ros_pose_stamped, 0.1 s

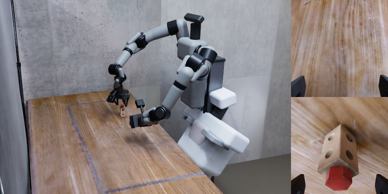R 401 -142 81, -19 -11 -98, 64 -77 -4, 64. L 406 159 84, 8 -85 -53, -100 -6 -6, 69. Camera 927 1693 824, -33 -88 -34, -94 35 0
right_pose: {position: {x: 0.4014, y: -0.1422, z: 0.0815}, orientation: {x: 0.935, y: 0.338, z: -0.109, w: 0.020}}
right_gripper: {position: 0.0644}
left_pose: {position: {x: 0.4057, y: 0.1589, z: 0.0842}, orientation: {x: 0.626, y: -0.610, z: 0.371, w: 0.315}}
left_gripper: {position: 0.0693}

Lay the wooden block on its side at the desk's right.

right_pose: {position: {x: 0.4004, y: -0.1424, z: 0.0786}, orientation: {x: 0.913, y: 0.387, z: -0.124, w: 0.045}}
right_gripper: {position: 0.0778}
left_pose: {position: {x: 0.4058, y: 0.1589, z: 0.0841}, orientation: {x: 0.626, y: -0.609, z: 0.371, w: 0.315}}
left_gripper: {position: 0.0702}
